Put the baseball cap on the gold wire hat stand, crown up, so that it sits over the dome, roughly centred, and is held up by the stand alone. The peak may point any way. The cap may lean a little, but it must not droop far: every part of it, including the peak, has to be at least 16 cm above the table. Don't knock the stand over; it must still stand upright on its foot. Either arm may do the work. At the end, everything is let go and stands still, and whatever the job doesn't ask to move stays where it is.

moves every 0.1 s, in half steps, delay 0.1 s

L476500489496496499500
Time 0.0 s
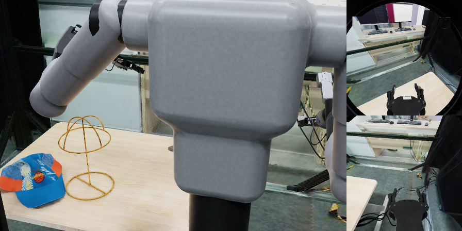C526 R618655551512557581599500485070e589617420 L467622597551558563578500437071e428594474

L451500481492490500500
L433500475489486502500
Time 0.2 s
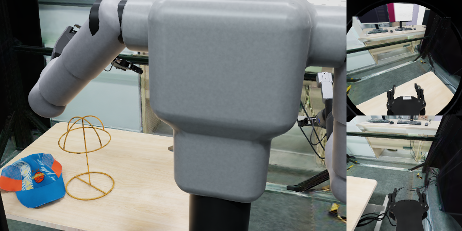C526 R618655551512557581599500485070e589617420 L464622596550559563579499439071e427594473

L432502471487486502500
L436502474488488500500
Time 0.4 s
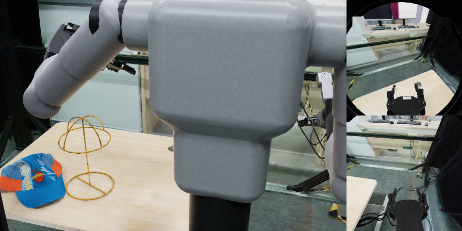C526 R618655551512557581599500485070e589617420 L455622593546563563583496444071e424593471

L436502472488488500500
L435506469487486502500
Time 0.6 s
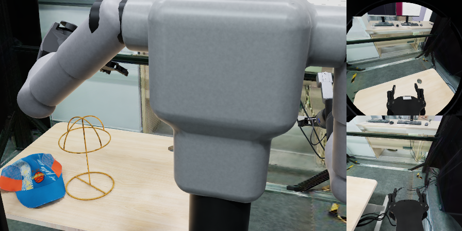C526 R618655551512557581599500485070e589617420 L449623590543566562585493448071e422591468

L433506467487484502500
L455502477492490500500
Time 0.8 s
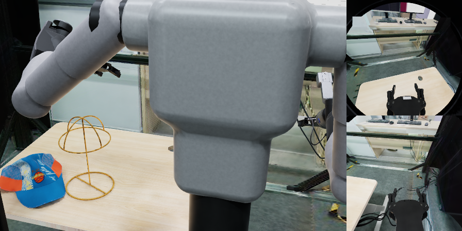C526 R618655551512557581599500485070e589617420 L442623586540569561588491453071e420591466

L455504477492490500500
L447508470488486500500
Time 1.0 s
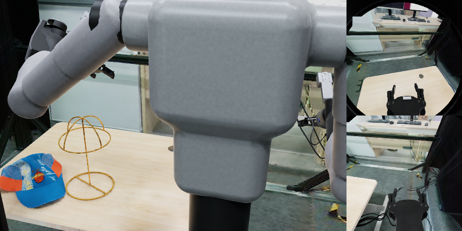C526 R618655551512557581599500485070e589617420 L439624585538570560589490455071e419590465

L436508463486484501500
L458504476489490502500
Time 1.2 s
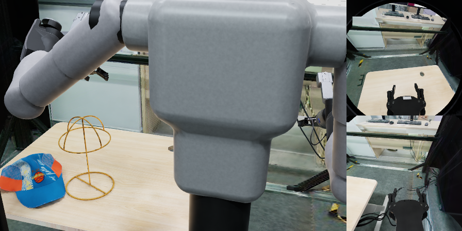C526 R618655551512557581599500485070e589617420 L434625582535573559591488460071e418589463

L460506476490488500500
L449512466486484499500
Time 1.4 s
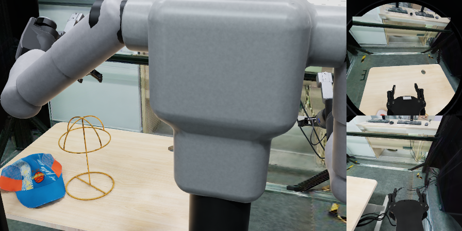C526 R618655551512557581599500485070e589617420 L429625579532575557593487465071e417589462

L438514460484482501500e479482480
L460506474489488502500e482482486
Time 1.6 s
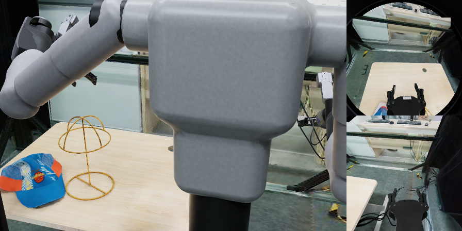C526 R618655551512557581599500485070e589617420 L424627575529578555595485471071e416588460

L459512472489488502500
L452518462484484501500
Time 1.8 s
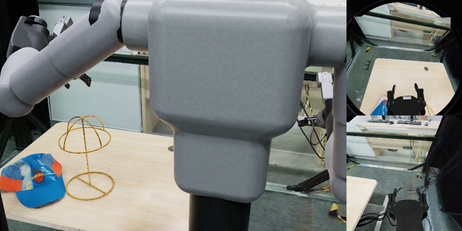C526 R618655551512557581599500485070e589617420 L420628572526581553596485476071e414586459

L449518460484482501500
L449518460484480501500
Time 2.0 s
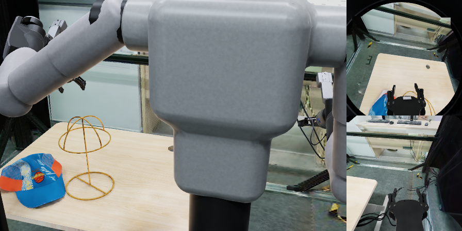C526 R618655551512557581599500485070e589617420 L414630568522584549597483484071e412584457

L448524453479478502500
L445526455478482506500e461430482
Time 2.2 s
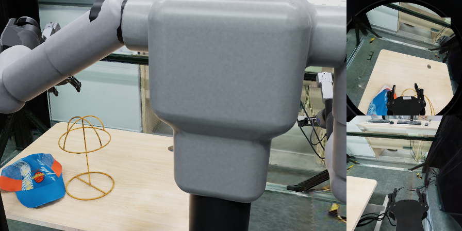C526 R618655551512557581599500485070e589617420 L411631565521586547598481491071e410581455

L448530452478482506500
L451532448477478504500
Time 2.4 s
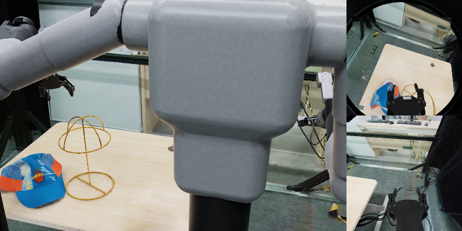C526 R618655551512557581599500485070e589617420 L406633561517589542598482499071e406574454

L461526458483482503500
L463528458481482503500
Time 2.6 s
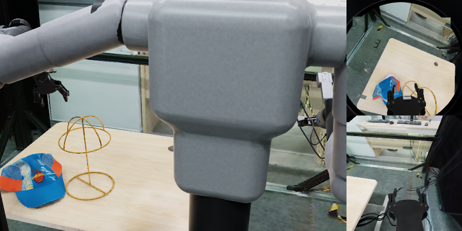C526 R618655551512557581599500485070e589617420 L401637555512593535598484509071e404570453

L464534453478478500500e489462504
L468526463483484505500
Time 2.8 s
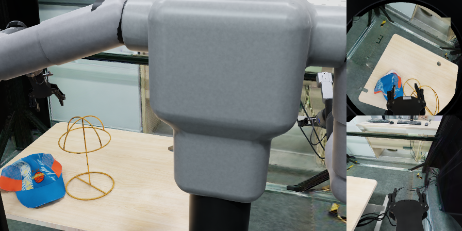C526 R618655551512557581599500485070e589617420 L399639552512594531597483516071e404568453

L469530460481482505500
L472536452476476499500e495470515
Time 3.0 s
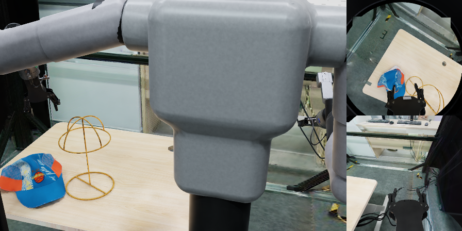C526 R618655551512557581599500485070e589617420 L396642547508597524596486525071e403564454

L479524470484486501500e493462513
L474526467483486505500
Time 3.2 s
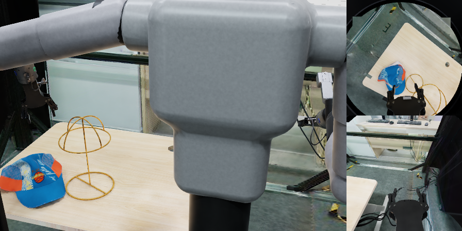C526 R618655551512557581599500485070e589617420 L393645544507598518594488532071e402562456

L478538455477476502500
L473544450473474503500e502424553
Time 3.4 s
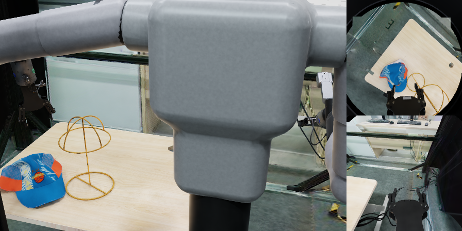C526 R618655551512557581599500485070e589617420 L392648541506599513592489538071e402558458

L475536459477478504500e505430550
L466522465482486509500
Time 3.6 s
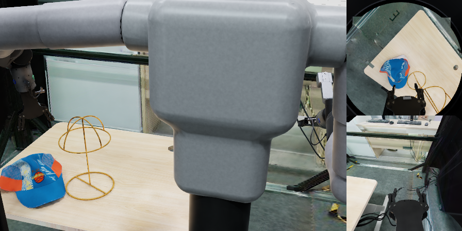C526 R618655551512557581599500485070e589617420 L391652536506600505588493547071e402554462

L493522482488486500500e508548501
L500520490490486498500
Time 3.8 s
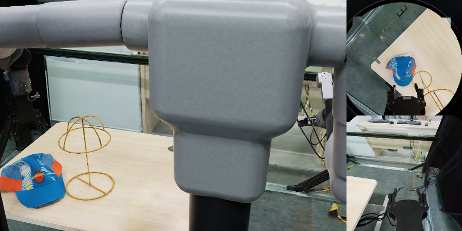C526 R618655551512557581599500485070e589617420 L388655532503600498585499552071e403555463

L503518493492488499500
L501514492494490499500
